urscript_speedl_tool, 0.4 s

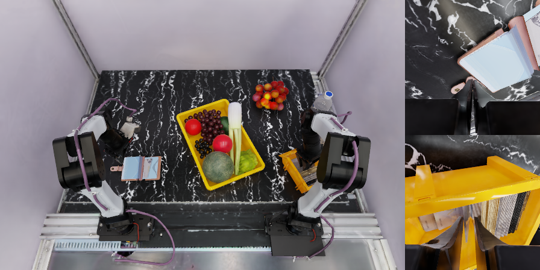R 394 911 382, 33 91 -24, 34 -36 -87, 13. L -343 927 425, 19 98 2, 83 -15 -53, 0. Camera 963, -1 86 50, 100 1 0

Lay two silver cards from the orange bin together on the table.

speedl(in_tool([0.001, 0.001, -0.001, 0.00, 0.00, 0.01]), a=5) # right
rq_move(219) # right
speedl(in_tool([0.000, 0.000, 0.000, 0.00, 0.00, 0.00]), a=5) # left
rq_move(255) # left
